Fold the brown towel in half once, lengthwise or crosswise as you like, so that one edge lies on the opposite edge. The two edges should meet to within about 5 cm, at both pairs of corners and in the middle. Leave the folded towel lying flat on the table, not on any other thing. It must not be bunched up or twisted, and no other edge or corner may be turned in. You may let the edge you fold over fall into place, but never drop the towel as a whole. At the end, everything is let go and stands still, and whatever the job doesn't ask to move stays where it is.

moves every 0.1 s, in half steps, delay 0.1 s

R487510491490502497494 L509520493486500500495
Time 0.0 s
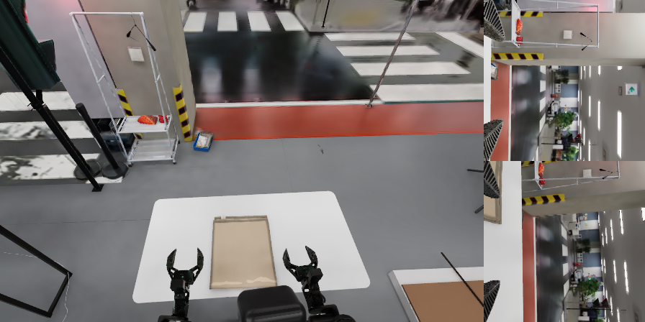C546 R565777376484506599599507515095e581756227 L437759368495491600600500505094e438751218

R476520481477502496494 L517538486474500499495
R456528467465502496485e531486487 L529556475460502498485e458466481
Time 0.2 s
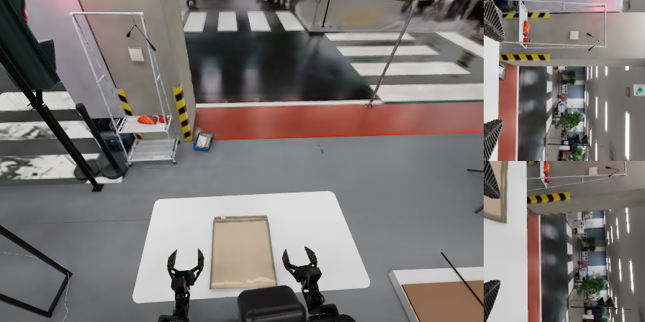C546 R563779375486512598599506514093e581756226 L438762367495499600600500505093e437750217

R447536460457504493487e536494500 L535572470449502498487e451470489
R433534455455502493481 L547574467445504498480
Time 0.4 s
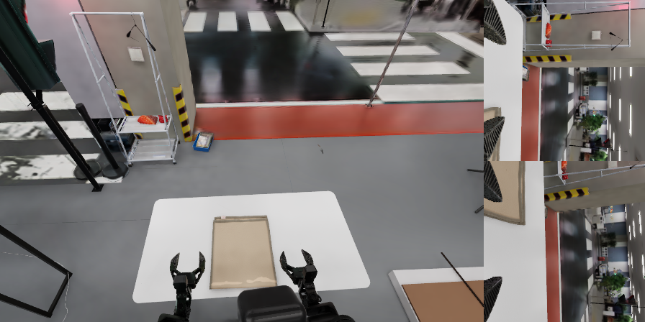C546 R560784371489527596599506510085e583755225 L440770365494516599600500506086e434747216

R435530457457502495486 L545570467445504498486
R437526461457504495481e468534558 L541564471447504498481
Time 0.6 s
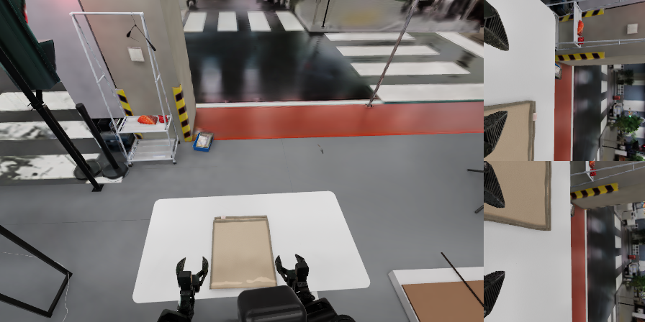C546 R554789366491544589600504508075e583756227 L444780360496537593600500505075e431747217

R440528464457504495486e450540578 L536562476449502498486
R445518476465500494485 L528550485458500499485
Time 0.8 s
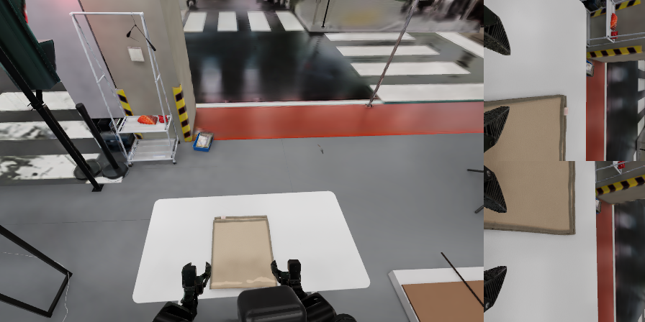C546 R548794360494559580600503505065e578759232 L449789356497556583600500503065e431751223

R454514481472502497490 L523538491466500500490
R468508487480502498491 L516526498478500498491e516534569
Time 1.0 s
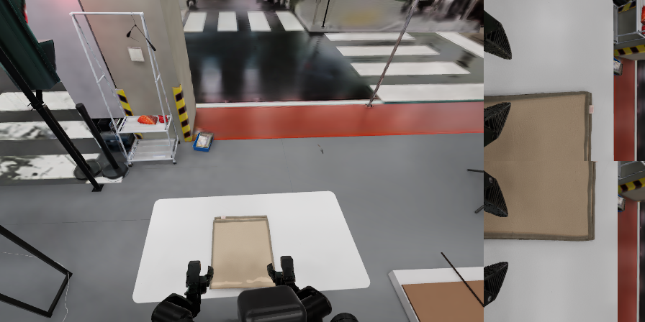C546 R543797357496569572600501505056e572763239 L452795353498569572600500503057e435757231

R487508495487502495495 L510516503486500498495e495516549
R496506500494502499500 L498512500492500501500
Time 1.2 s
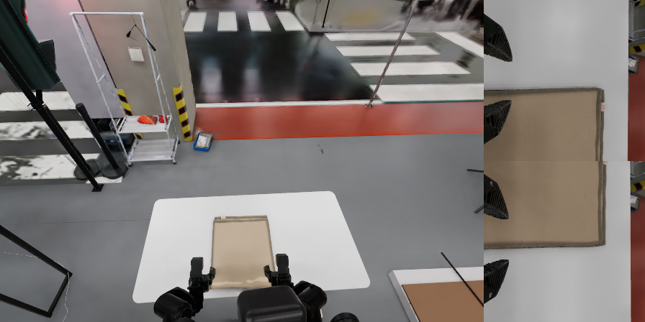C546 R540798355497574567600501504052e571764245 L454797353499574567600499503052e437761237

L496502504
hold
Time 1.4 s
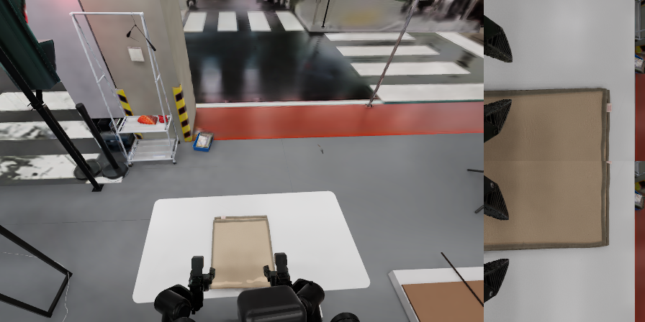C546 R539798355497575566600501504050e571765247 L454798353499575566600499503051e437761240

hold
hold
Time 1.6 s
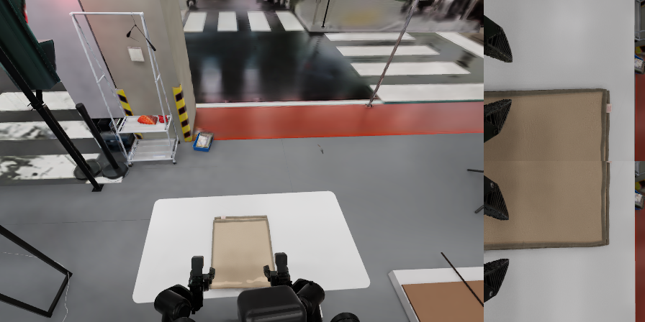C546 R540798356497575566600501503050e571765247 L454798353498575566600499503051e437761240

R505514526502500500500 L507514525
R509530549504500500500 L515530549504500502500
R513554577506500497500 L525552578506502499500e469502550
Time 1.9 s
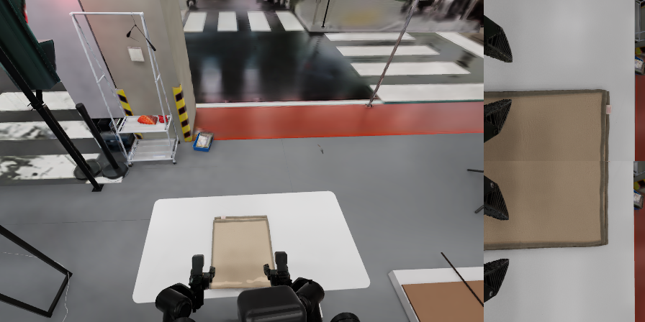C546 R540800359497575567600501503050e572765249 L454800356497575566600500504051e436762242

R511570595506500499500e566504571 L532572593506502499500e475504567
R507570580506500499500e564500567 L519572580
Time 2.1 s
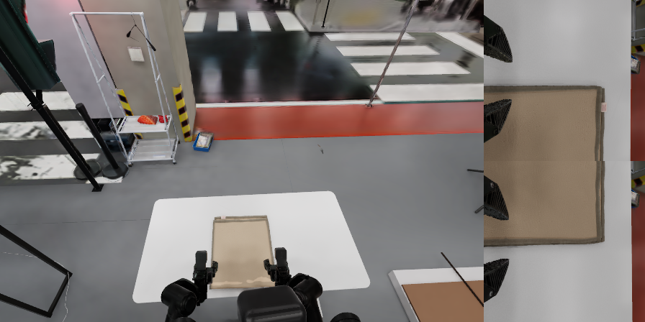C546 R541806368497573568600502503050e577766254 L456806365498573569600499504051e434762247

R513564561504500496500 L517564559502504500500
R498550536502498498492 L502546540504502502492
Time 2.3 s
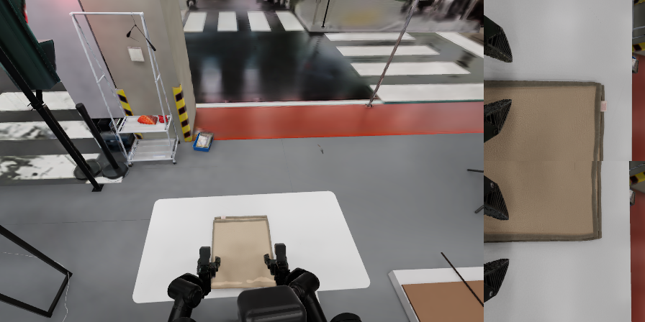C546 R542812376498571570600501502050e582766260 L458813373498572570600499504051e433762253

R497534528502498500492 L501536526502500500492
R496524517502498500460e527494525 L502524516500500500460
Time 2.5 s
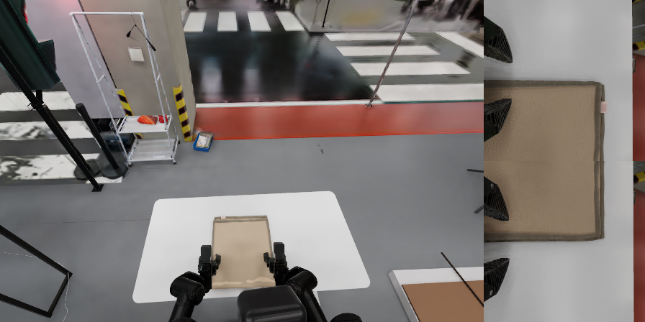C546 R542817379498571571600500502047e584765263 L458817377498571571600500503047e432763255

R499516512502500500460e531494523 L499514512500500500460
R505510506500500498466 L500512504500500500465
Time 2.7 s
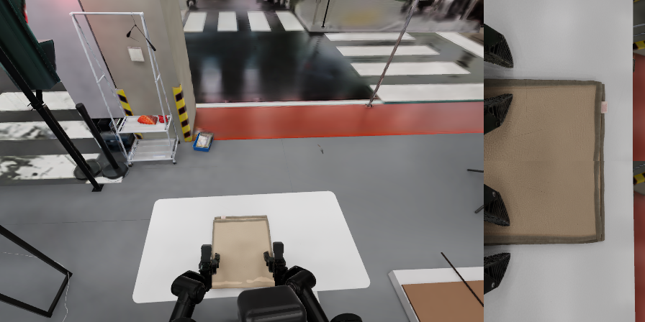C546 R541818381497570571600502503026e585765265 L459818379499570571600499503027e433763256

R506510495498500496484 L498512496498500502483
R501498494498498498492 L499502492496500500492
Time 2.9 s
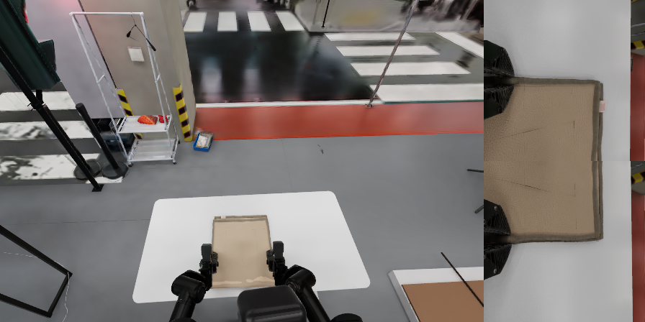C546 R542818382498570572600501502010e587765267 L459818380499569572600499503010e433763257

R501488494498498498492 L499492492496500500492
R502490496498500500492 L499492494498500500492
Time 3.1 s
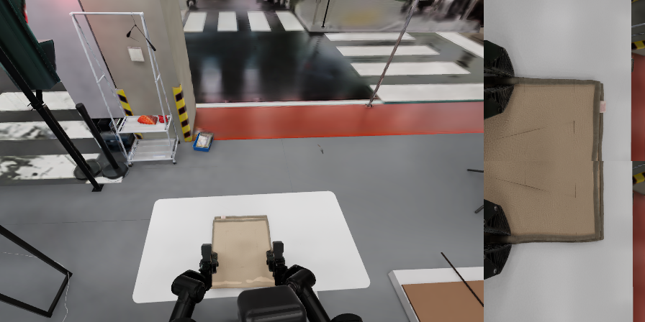C546 R542818381498570571600500503009e587765267 L458818379498570571600499503010e433763257

R502494502 L500496500
Re511498505
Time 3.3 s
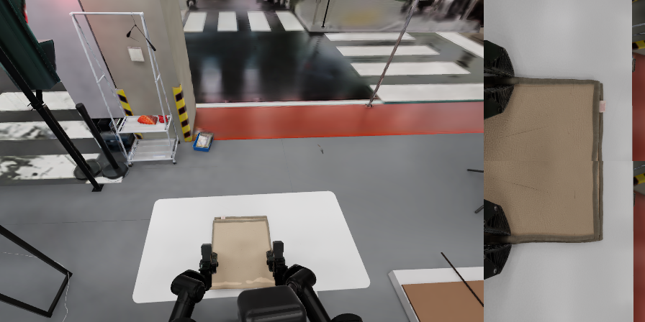C546 R542817381497571571600501503009e587765267 L458817379498571571600499503010e433763257

Re511498505
hold
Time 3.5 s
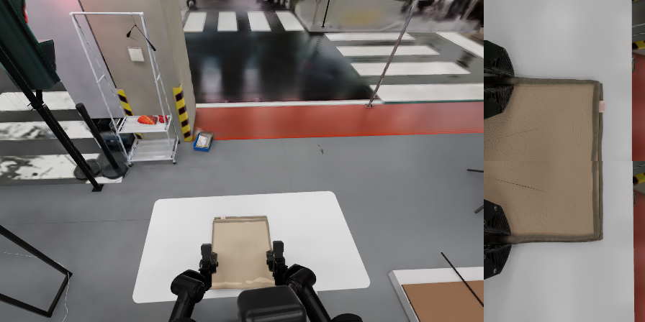C546 R541817381497571570600501503009e588765267 L458817379498571571600499503010e433763257

hold
hold
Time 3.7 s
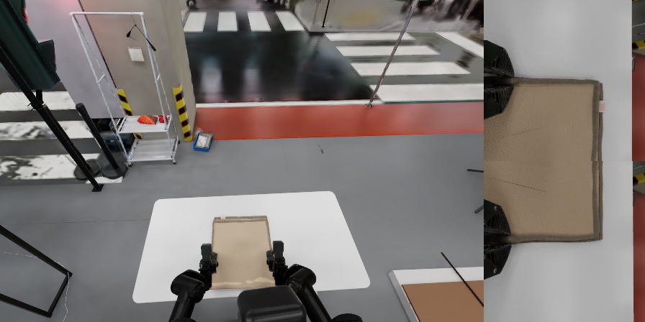C546 R542817381497571571600501503009e588764267 L458817379498571571600499503010e433763257

hold
R504484498508500499492 L498484496506500501492
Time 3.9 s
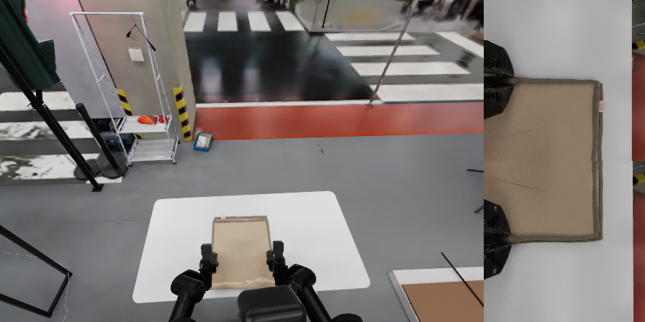C546 R542817381497571571600501503009e588764267 L458817379498571571600499503010e433763257

R508468495516500500492 L493466495514500500492
R505446487524500499492 L495444489524500501492
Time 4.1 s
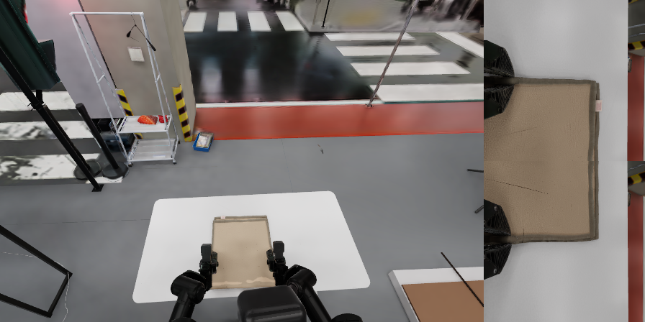C546 R542814381497568574600501503009e589764266 L459815379499568573600499503010e432762255

R504428483530500499492 L494428483530500503492
R505416475534500500492e548482446 L495416474535500504492
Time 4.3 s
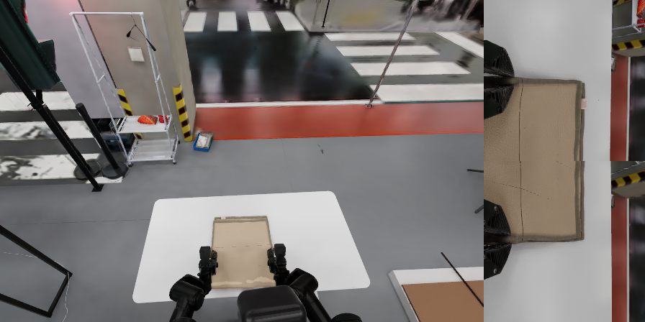C546 R542808381497560580600501503009e592763261 L459808378499560580600498503010e430761249

R504410467538500500492e550478442 L494410468537500504492
R507408455538500500492 L497408452537500504492
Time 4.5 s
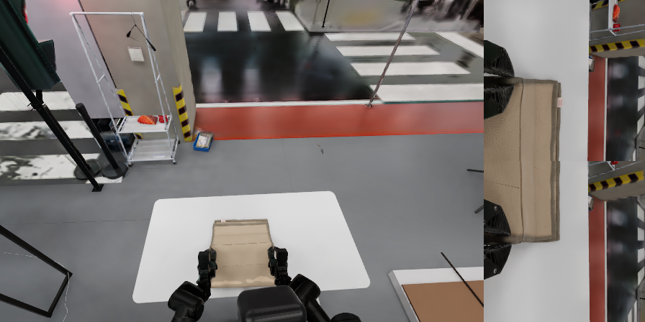C546 R542798379497548588600501503009e597762256 L459798376498548587600498503010e428758241

R506408443536500500492 L496406442537500504492
R507408435534500498492 L497408436534500502492
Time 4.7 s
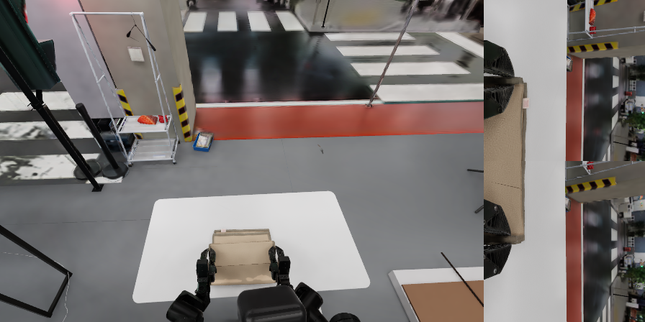C546 R542787374496535594600501504009e601759250 L459787372498535594600499502010e426754233

R507408433534502500492 L496408432534498502492
R506416463530502501492 L494414462530498503492
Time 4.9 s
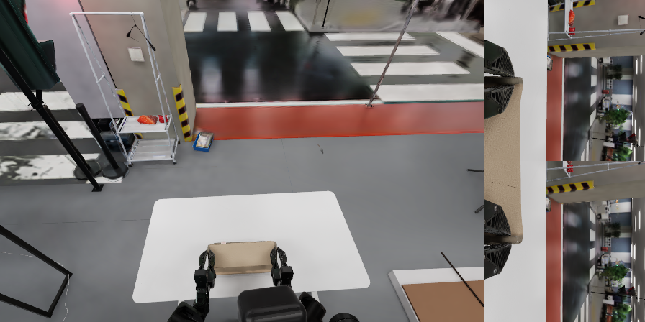C546 R542776368496522598600501504009e605756244 L459777366498522598600499502010e425749225

R505424493524502499492 L493424495524500501492
R506446534516502500492 L492446535518500502492
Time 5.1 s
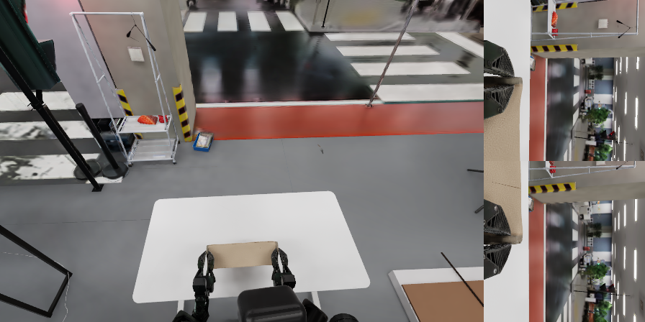C546 R542768365496512599600500504009e607754242 L459768363498512599600499502010e424746221

R505470560510502501492e475522529 L490470559510498503492
R506504572500502500492e466528536 L492506569498498502492
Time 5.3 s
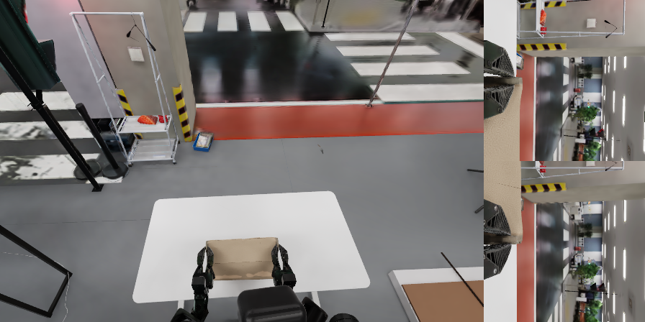C546 R542764369496507600600501504009e606755244 L459764367498507600600499502010e424748224

R508528572494502499492 L494528569492498501492
R507546580488502499492 L494548577488498499492e524544568
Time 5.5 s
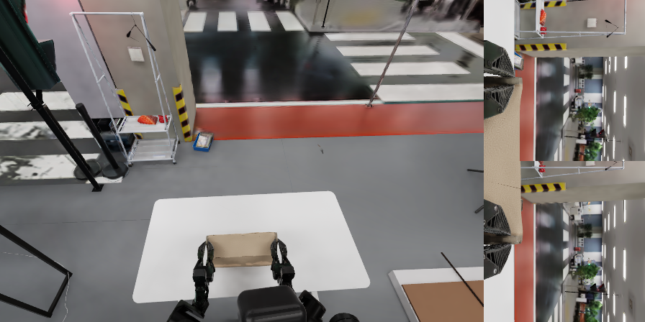C546 R541766376496508600600501504009e603758247 L458766373498509600600499502010e425752229

R506556588484502500492 L493558585484498500492
R504554594476502499492 L492556591474498501492
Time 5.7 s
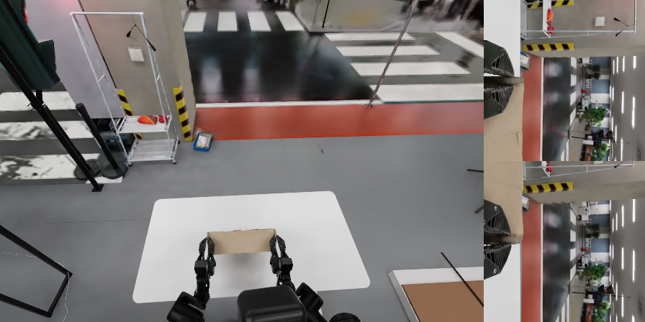C546 R541771383495514599600501504009e600760253 L458771381498514599600499502010e427756237

R506554594468502498492 L492552593468500500492
R504536592466502498492 L492534591468500500492
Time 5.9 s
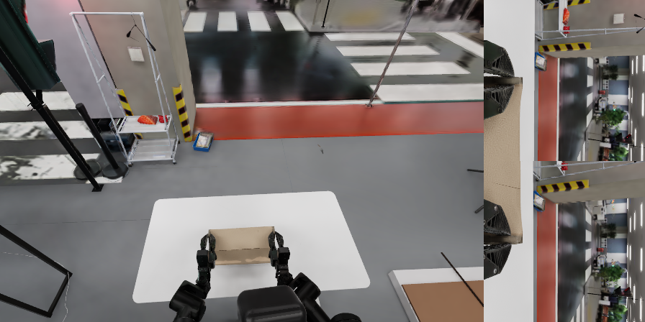C546 R541779392496526597600501504009e596762261 L458779390498526596600499502010e429760246

R504532586466502498492 L489534586466498502492
R505538584466502498492 L491540583466498502492
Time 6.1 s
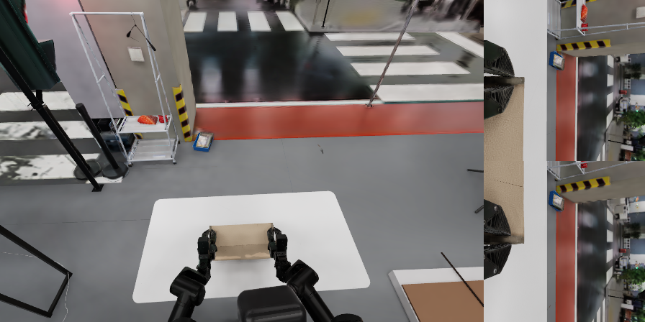C546 R541785400496539592600500504009e591763271 L458784398499539592600499502010e431762259

R505550584464502498492 L491552583464498500492
R505568584466504498492 L491572581464498500492
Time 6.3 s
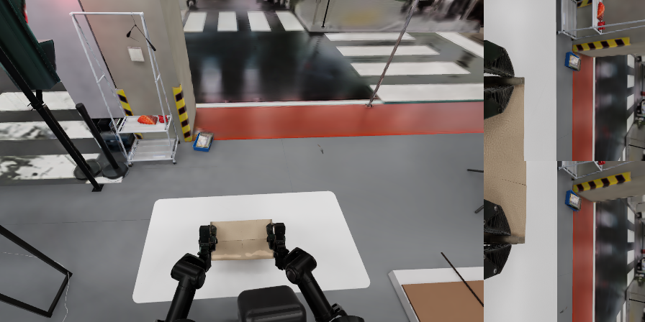C546 R541789408496550586600501504009e586762282 L458789406498550587600499502010e434762272

R505584582468502498492e475454617 L493584581466500500492
R505592562472502497492e490452596 L493590561472500501492
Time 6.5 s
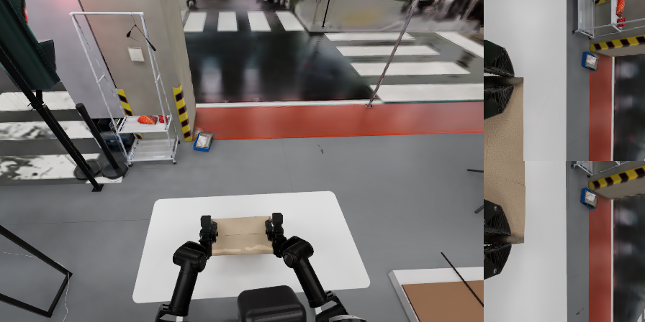C546 R540797417496561579600501504009e582759293 L457797414499561579600499503010e437760285

R510576555481502496492 L496576551480500500492
R504566532488500497492 L497566530486498502492
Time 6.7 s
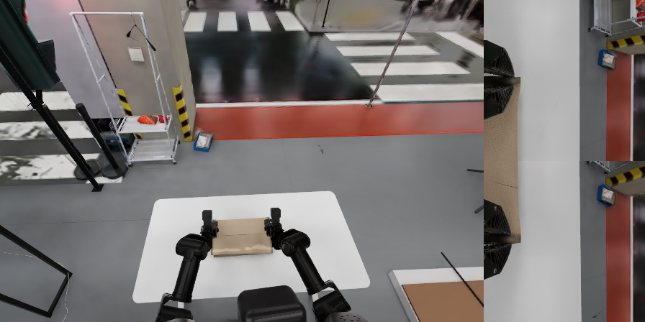C546 R540806423497568574600501503009e580755302 L457806420499568574600499502010e439757294

R502554518492500499492 L500556516492498501492
R499538508 L501540508e494488517
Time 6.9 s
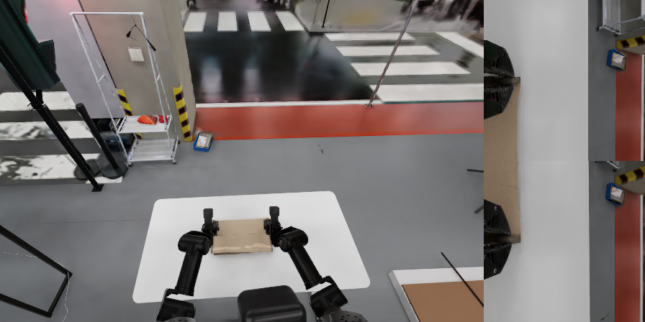C546 R541812425497570571600501503009e578752306 L457812423499571571600499503010e441755298

R496528504 L502528504496500502492e487488513
R494512503e509490513 L498512502
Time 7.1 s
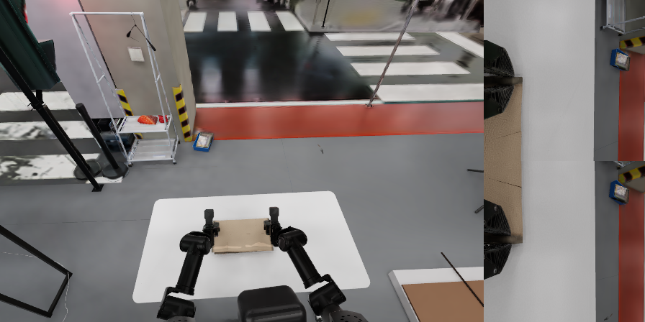C546 R541816426498571570600500503009e578752308 L458816424498571570600499504010e441754300

R496504498e511490511 L500504500
hold
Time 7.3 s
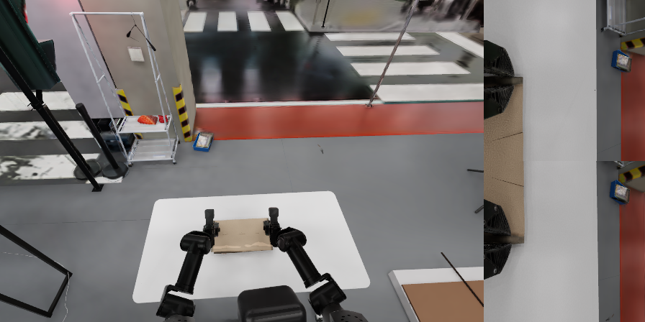C546 R541817426497571570600501503009e578751308 L457817424497572569600500504010e440754301

hold
hold
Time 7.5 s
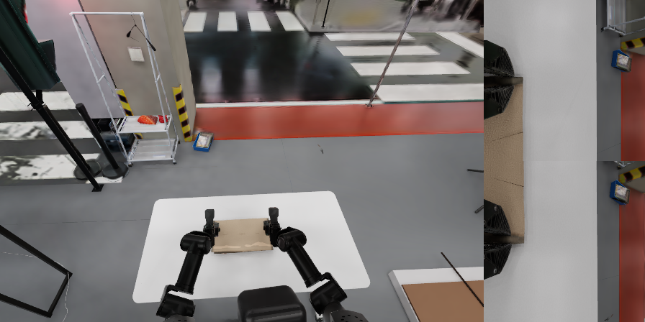C546 R541817426498571570600500503009e579751309 L457817424498572569600500504010e440753301

hold
R498498500498500500540 L500500500500502498540
R498498500498500500540 L500498500500500498540
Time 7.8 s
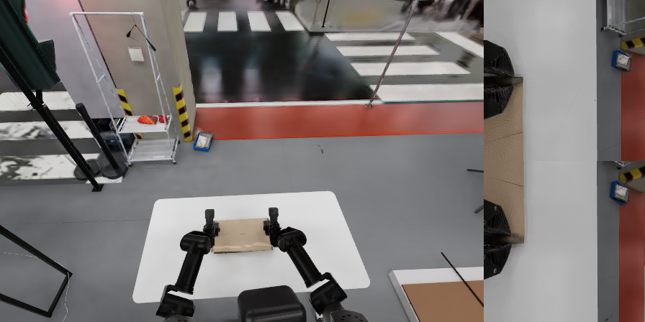C546 R541817426498571570600500503012e579751309 L457817424498572569600500503012e440753301

R498490500502500500534 L498490498502500502534
R499486494504500500516 L500482496504500502517
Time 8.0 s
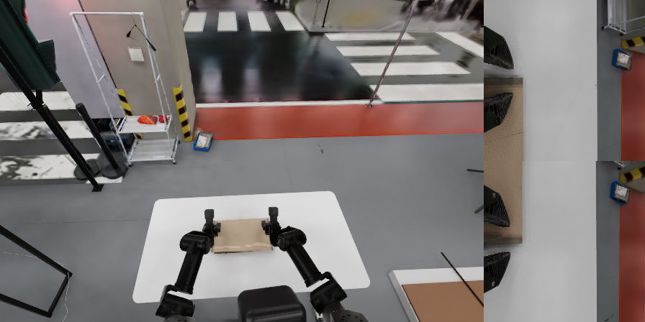C546 R540816426497571570600500503039e579750309 L457816424498572570600499503038e440753300

R504460485508500499505e538506484 L496456486510500499506
R510438477512500501500e551508474 L492434479514500498500
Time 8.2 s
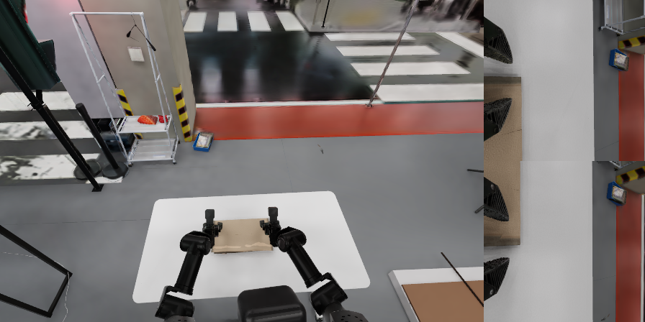C546 R540813426498570572600501503048e581751308 L458814423498570571600500503048e439754299

R524422459518500500500 L475420458518500502500e448516433
R533422438520500500500 L467416439522500502500e438516412
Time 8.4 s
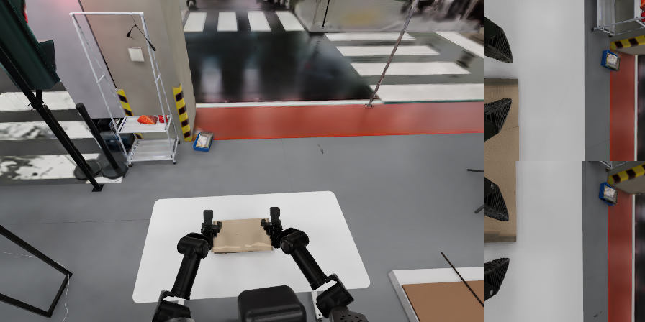C546 R541805423498565576600501503048e586752304 L457806420498566575600499503049e435756293

R543440431520498500500 L458432432522500502500
R545454433520498500500 L460450432520500500500
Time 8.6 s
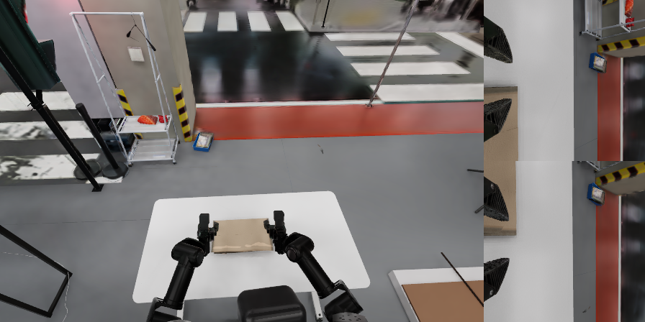C546 R545797417498559580600500503048e593755297 L453798414498560580600500503049e429757285

R529482457510500499500 L473476459512500501500
R510500483 L490494485
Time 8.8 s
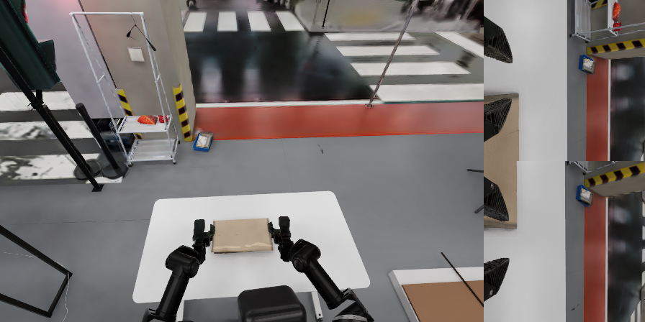C546 R549793412497554584600500503048e599756290 L449794408498555583600500503049e425758277

hold
L498496500
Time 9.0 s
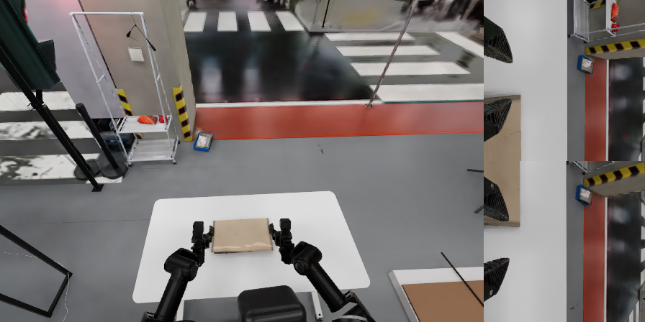C546 R549793410497554584600500503048e600756288 L449794407498554584600500503049e424758275

L498496500
hold
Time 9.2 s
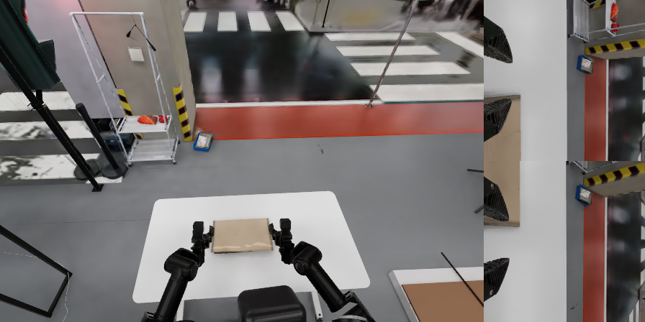C546 R550793410497554584600500503048e600756288 L449794407498554584600500503049e424758275

hold
hold
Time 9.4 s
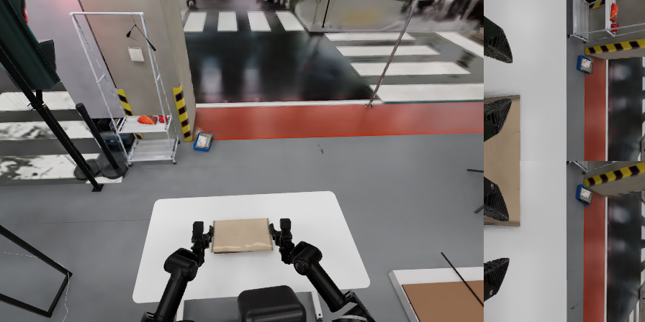C546 R550793410497554584600500503048e600756288 L449794407498554584600500503049e424758274

hold
hold
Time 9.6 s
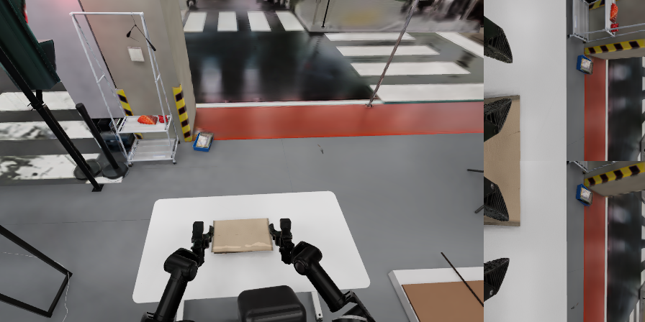C546 R550793410498554584600500503048e600756288 L449794407498554584600500503049e424758274

hold
hold
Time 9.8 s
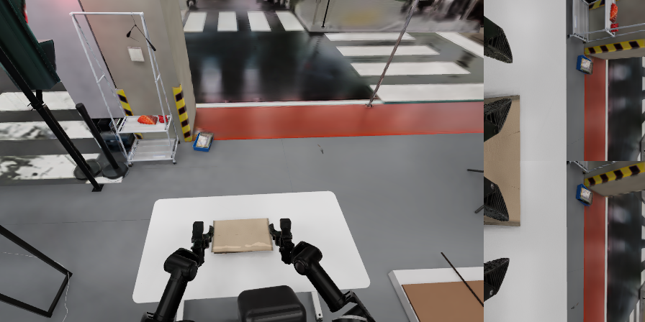C546 R550793410498554584600500503048e600756288 L449793407498554584600500503049e424758274

hold
hold
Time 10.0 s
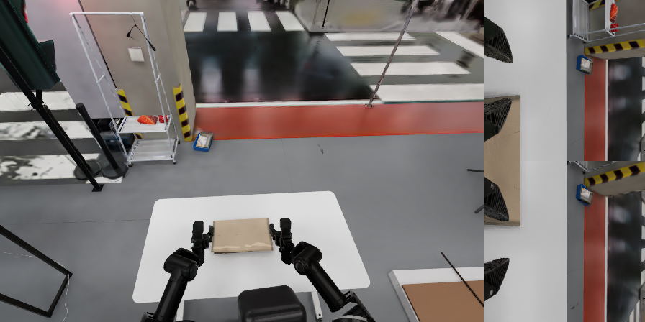C546 R550793410498554584600500503048e600756288 L449793407498554584600500503049e424758274

hold
hold
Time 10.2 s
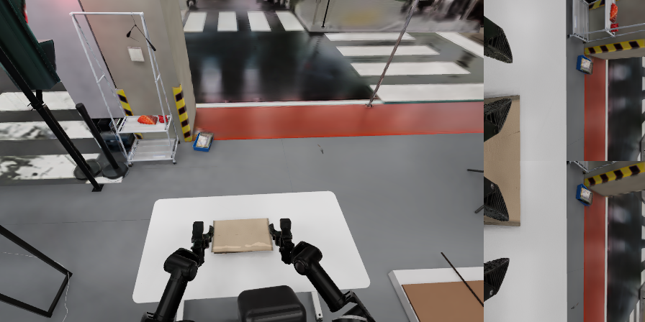C546 R550793410498554584600500503048e600756288 L449793407498554584600500503049e424758274

hold
hold
